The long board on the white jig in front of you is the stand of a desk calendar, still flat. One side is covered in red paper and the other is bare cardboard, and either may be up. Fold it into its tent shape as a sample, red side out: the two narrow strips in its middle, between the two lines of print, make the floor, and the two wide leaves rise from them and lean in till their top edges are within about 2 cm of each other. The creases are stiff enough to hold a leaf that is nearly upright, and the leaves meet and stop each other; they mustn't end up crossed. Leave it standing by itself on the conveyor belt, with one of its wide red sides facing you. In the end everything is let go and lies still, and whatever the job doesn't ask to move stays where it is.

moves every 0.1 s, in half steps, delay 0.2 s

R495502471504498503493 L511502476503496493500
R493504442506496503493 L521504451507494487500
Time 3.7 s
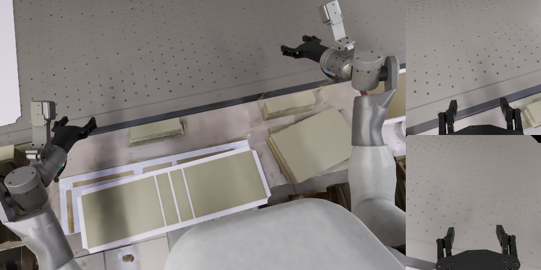C572 R572673383462556574589501546072e603662256 L417678321503557582600498497072e442665195

R491510427506496503500 L524508439505492485500
R491508427505494505493 L524506439505492485500
R492510425505494505493 L524504439507492485500
R495510428506496503500 L524506437507492485500
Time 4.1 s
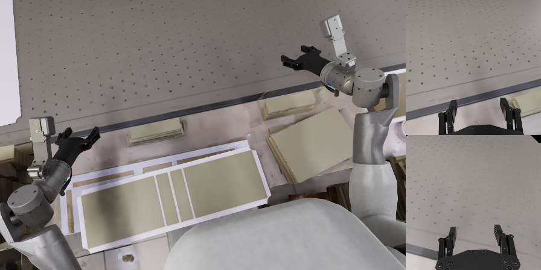C572 R570674370457551575587501549064e603665245 L422678311505553585599488502072e452666187

R491510427505496505492 L524506437505492485500
R492508425505496505493 L524506437505492483500
R494510426504496503500 L522506439507492485500
R493510427504496503492 L522508439505490485500e553460435
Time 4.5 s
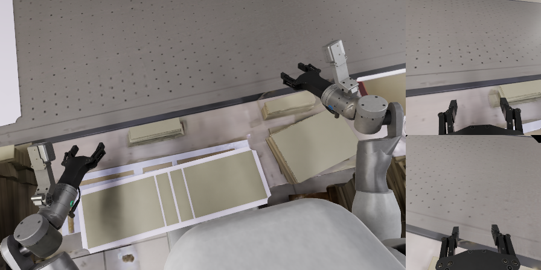C572 R568675355453546576585501552054e602665228 L427679299507547588597476506072e465663176

R491508427505494505493 L524508437505492485500e547452434
R491510427505494505500 L522512435505492487500
R494512426505496505492 L522510437505492485500
R494510426503496505493 L524506437505492483500e539436442
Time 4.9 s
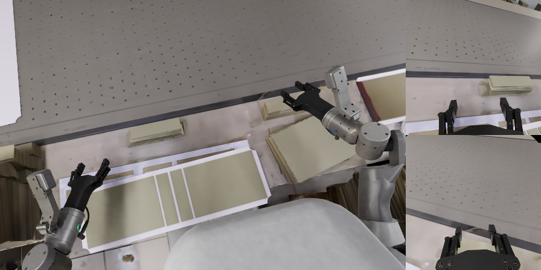C572 R566676343450542575583501555047e601663214 L431680289506542591594466509072e475656165

R494510426504496503500 L522506437505492485500e528428438
R493508427506496503492 L527516434501494486500
R494510426503496505493e508446424 L528512438503492484500
R494510426503496505500e517440430 L526508440505492485500e530428461
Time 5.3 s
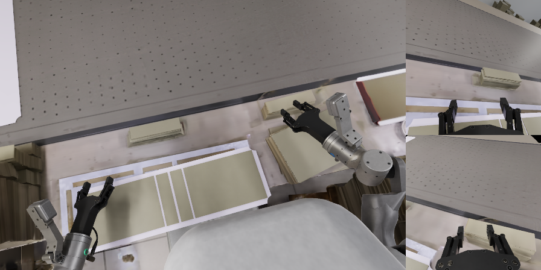C572 R564677328446537576581501558039e598657198 L436680276506537593589455512072e484644155

R492514423504494503492 L524510439505492483500e514422458
R492514425504496503492 L528520436501494482500
R491512427503496505495 L528518438503492484500
R489512427503496505493e523430453 L525520442505490485500e510440480
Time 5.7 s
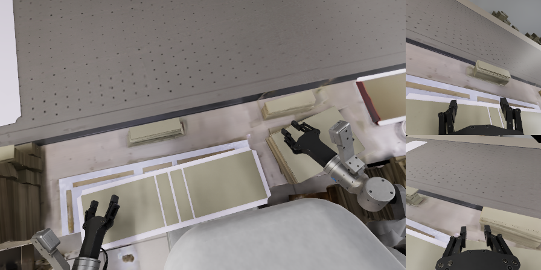C572 R562678314442531575579500561029e599645184 L441681265505531595582445514072e490631148

R492514425503496505493e536424460 L525524444505492483500e492442476
R490520423502492502500 L529530442503494482500
R493524427502496502493 L527532446505492483500
R495526428501496504493 L527536446506492481500e486472487
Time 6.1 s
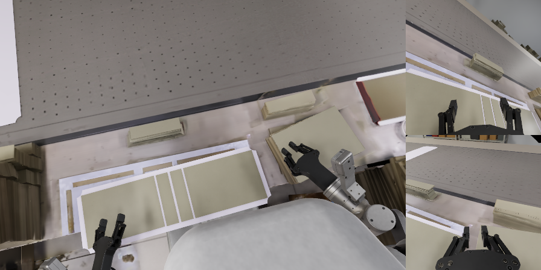C572 R560679297438525574577500564020e601632175 L447685252502525597573434515072e493620145

R497528432501496504500e525452486 L524534450505492483500e471472482
R500532437502498502495e532460494 L530540449503494482500
R497540430500494502500 L530542451505492483500
R498540436499496504500 L525540454505492485500e477498492
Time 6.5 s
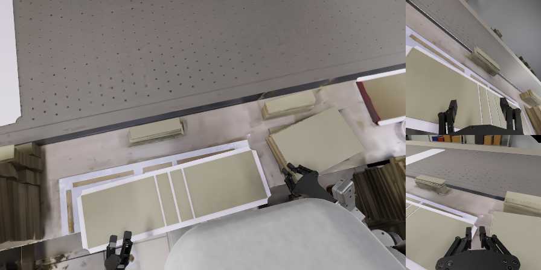C572 R559683284435521573575499566012e601624171 L452691242499520598564424516072e491616143

R499544441501498504500 L524540458505492483500e463500489
R501546441502498502500e511498504 L531542453505496483500
R502544447500498502500e519500508 L527540456505494485500
R500528465 L513526476502494490500e471506494
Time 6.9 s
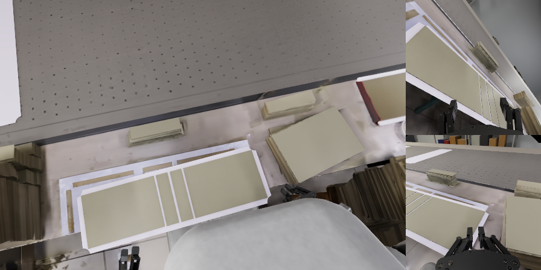C572 R559691272434518573574499568010e602621170 L457699232496515599553417515072e487616142

R501524472500498502490 L505510493e456496488
R501522474502498502490 L509502498
R501524476 L505502497
R500518480 Le465496493
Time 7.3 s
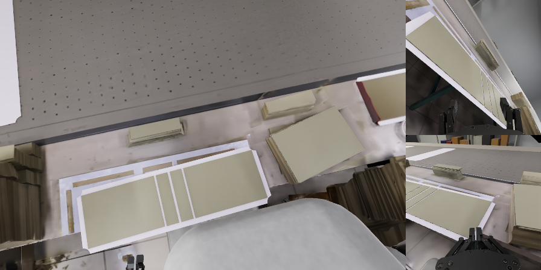C572 R559697265432517571572500569000e604622171 L459702229494514599549414515072e483617141

R499514484502498500500e513504507 Le455494491
R499512485e515504507 L509502498
R498512487
R498510487
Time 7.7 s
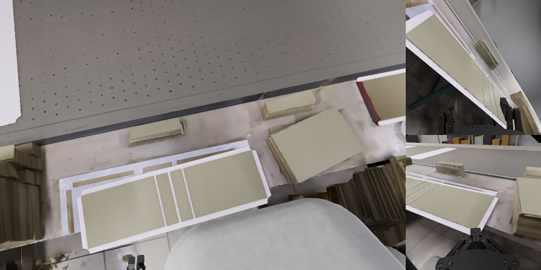C572 R560700261431516571572500569000e605623172 L459702229494514599549414515072e478616140

R500510490 Le458496494
R500510490 Le456496496
R499506494 L504502501
hold
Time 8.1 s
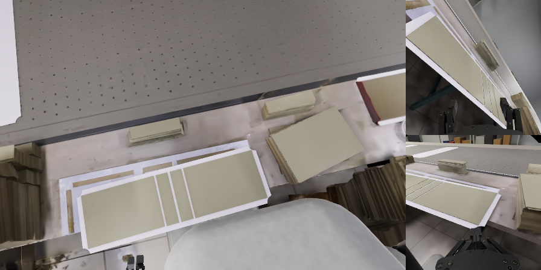C572 R559702259431516571572500570000e605623172 L459702229494514599549414515072e476616140

hold
hold
hold
hold
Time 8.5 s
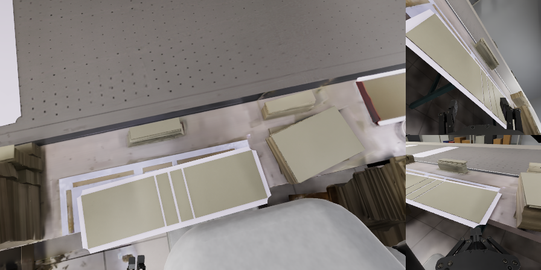C572 R559702259431516571572500570000e605623172 L459702229494515599549414516072e474615140

hold
hold
hold
hold
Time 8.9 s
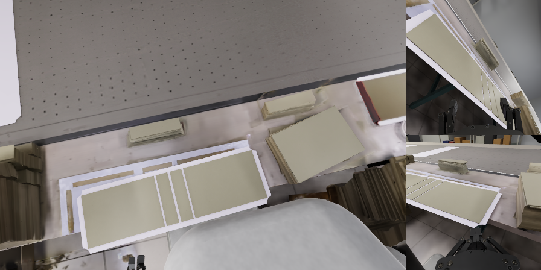C572 R559702259431516571572500570000e605625173 L459702229494515599549414516072e474617140

R495518505503498505500 L503508507507494487500
R488536510505496507500 L503514515513488474500
R485544513507494505500 L506516522516486470492
R485544513507494505500 L504518523514486470492
R485542515505496507500 L504518521514486470491e493542515
R485538515505496505500 L506516522516486470494e491542515
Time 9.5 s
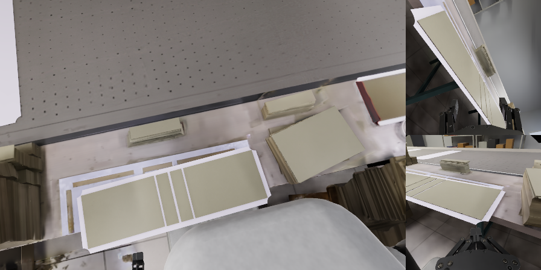C572 R557710260428510569569500572000e605634178 L459705232486508599529405512066e475623142

R483528517504496503500 L510516524513490472493
R480518519502498502500 L505516525513488474495
R478510520 L501512529512490480490
R477504522 L498510532509492485492
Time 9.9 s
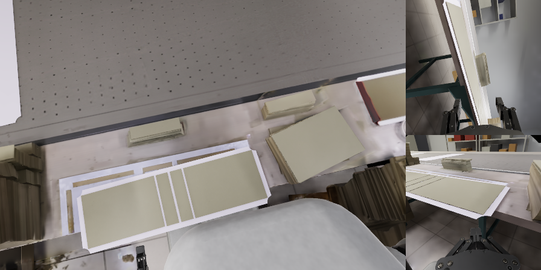C572 R554716263427506568568500573000e604642183 L459708235478503598510401505058e475630144

R479500523 L494504533506496491485e488522510
R482498519 L496502532503498494489e480516506
R485498515 L497500528502500498494
R489496514 L497498524502500500489
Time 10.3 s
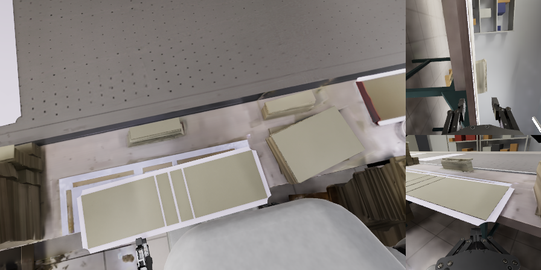C572 R549717267427506568568500574000e601644184 L458711242473501596500400501040e475635147

R491496513 L494498519502500500489
R492498511 L494496519502500500494
R492498511 L494496519
R492498511e509504508 L494496519
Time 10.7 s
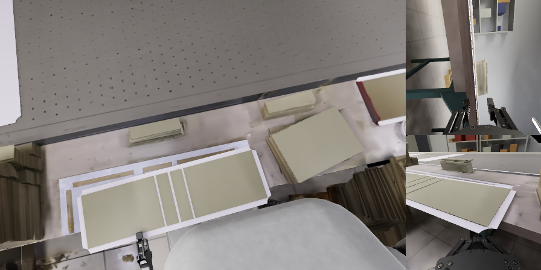C572 R547717269427506568568500574000e601645185 L458711245473501596500400501029e473637148

R494498509e513504509 L495498515e483506503
R495498503 L496496509502500500471e484504501
L503496507502502500471
L501496504502502500484
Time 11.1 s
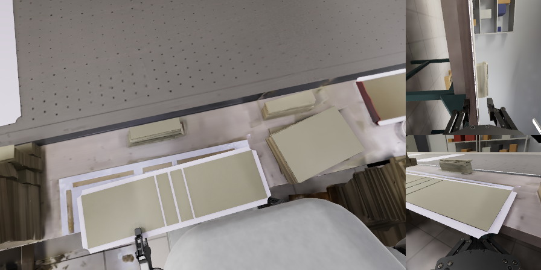C572 R545717271427506568568500573000e601646185 L457711247473500596500400500016e472638148

L499496504
L499496504
hold
hold
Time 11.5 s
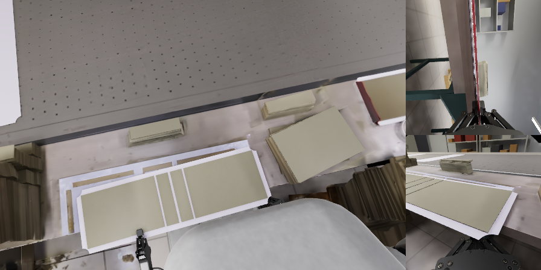C572 R545716271427506568568500573000e602645185 L457711248474500597500400500002e471638148

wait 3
R500478498502496500500 L500494500499500506499
R500456498502494500500 L500490500496500511499
R501448496500490500500 L500484498492498519499
R499448496500486500500 L501478496493498525499
R494444501500482500500 L501472496493498527499
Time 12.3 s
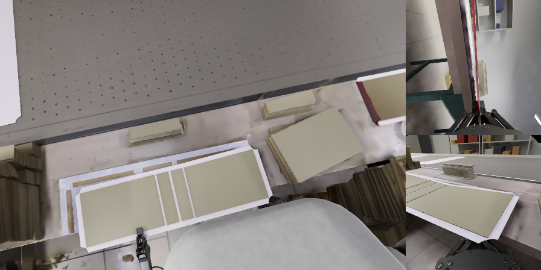C572 R545709271424505565565500576000e605642184 L457709248474500597509400502002e472636148

R491438504500482500500 L503472496490498531499
R482434507502482500500 L500470498490498533499
R472436507502480500500 L498472498490498533499e490474486
R464438505500480500500 L493476497490500531499e484478489
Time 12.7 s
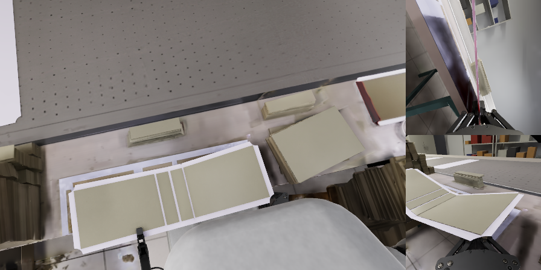C572 R543699272417505556556500583000e612637184 L458703249474499597529404507002e473633146

R461440503500482500500 L496480499490502529499
R454442495502484500500 L489482502492504531499
R451446491502482500500 L485482505492508531499
R469466490500488502500 L487490502495504517499
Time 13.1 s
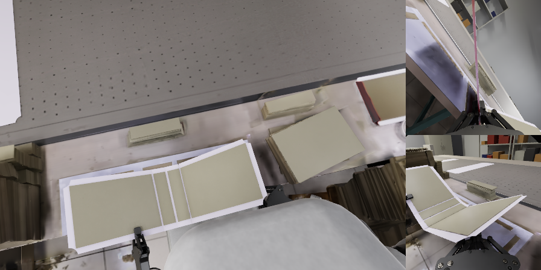C572 R534686273410506543543500590000e618634186 L457698249476499597553416512002e470628144

R468468488502490500500 L489492502495506515499
R452462483500486500500 L489490506493510525499
R464468487500490502500 L487490504496508520499
R462470487502490502500 L487490504497508518499
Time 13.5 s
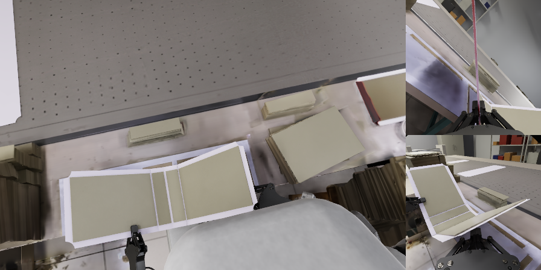C572 R526678270406506534534500594000e620634187 L455695251483500599567427512002e467627143

R449466480500486500500 L486490508495512526499
R456468486502488502500 L485490505498510520499
R456470488502488502500 L487492506498510520499
R444470483500486500500 L488492508497514526499
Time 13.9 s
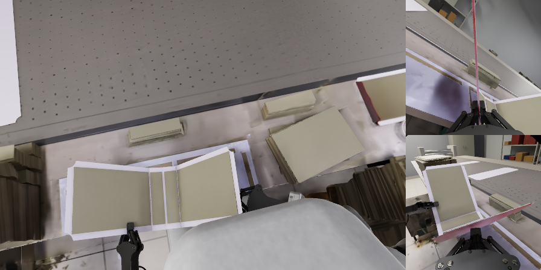C572 R517672267404505527527500596000e620635188 L453693252490500600577437507002e462625143

R454468487502488502500 L485492505498510520499
R452470487502490502500 L477492504500510520499
R440474483502488500500 L473492505501512527499
R450472486502488502500 L483496505500510522499
